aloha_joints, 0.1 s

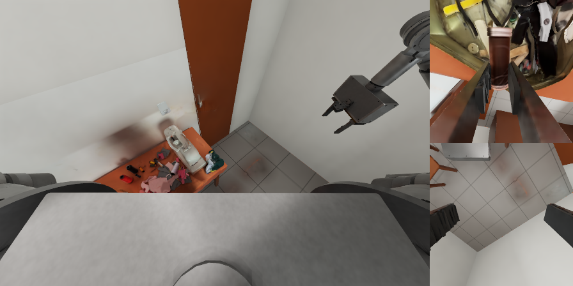R joints 13 22 14 -110 101 120 -28, 427 -526 633, -1 -1 -100, 100 0 -1, 96. L joints 158 53 -94 -87 -31 24 14, 34 828 99, 0 0 -100, -56 -83 0, 17. Torso joints 340. Base. Camera 62 -1 1038, 53 0 -85, 0 -100 0
[2.762, 0.931, -1.648, -1.522, -0.547, 0.422, 0.244, 0.17, 0.226, 0.391, 0.246, -1.926, 1.769, 2.088, -0.491, 1.00, 0.340, 0.000, 0.000, 0.000]

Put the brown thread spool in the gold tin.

[2.761, 0.930, -1.647, -1.523, -0.546, 0.422, 0.242, 0.11, 0.226, 0.391, 0.246, -1.926, 1.769, 2.088, -0.491, 1.00, 0.340, 0.000, 0.000, 0.000]
